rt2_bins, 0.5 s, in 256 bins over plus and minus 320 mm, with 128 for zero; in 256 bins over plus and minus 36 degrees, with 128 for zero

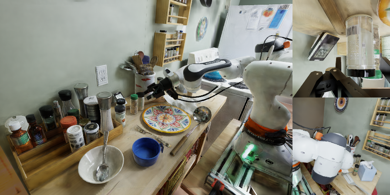R 547 113 86, 37 82 -44, -91 42 0, 63. Camera 19 661 460, 62 -64 -45, -70 -71 5

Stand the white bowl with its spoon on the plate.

0 105 127 146 104 139 97 133
